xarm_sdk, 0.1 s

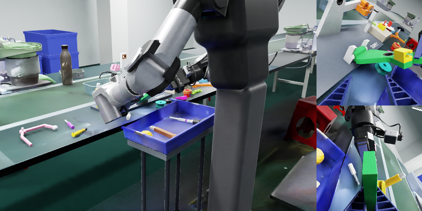R 294 74 119, 17 97 -16, 64 1 77, 12. L 343 160 73, 43 -88 -18, -74 -46 49, 55. Camera -569 1004 473, 64 -69 -33, -73 -68 1
right.set_servo_cartesian([293.6, 74.2, 118.9, 101.5, -38.5, 162.6])
right.set_gripper_position(100)
left.set_servo_cartesian([343.3, 159.9, 73.3, 109.7, -58.5, 9.0])
left.set_gripper_position(452)

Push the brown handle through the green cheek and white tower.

right.set_servo_cartesian([301.7, 74.6, 128.0, 103.7, -42.9, 161.2])
right.set_gripper_position(0)
left.set_servo_cartesian([343.1, 160.0, 73.3, 109.6, -58.5, 9.0])
left.set_gripper_position(464)
